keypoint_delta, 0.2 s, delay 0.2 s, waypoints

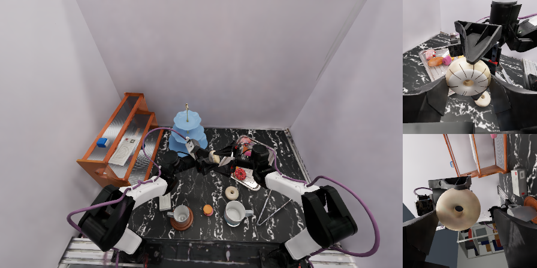R 78 615 402, -94 13 33, 4 96 -26, 91. L 65 602 406, 93 -10 36, 34 -18 -92, 66. Camera 847, 1 74 68, 100 -2 0

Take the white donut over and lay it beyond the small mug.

R572514487499583516573561536 L458519475477606551491598469
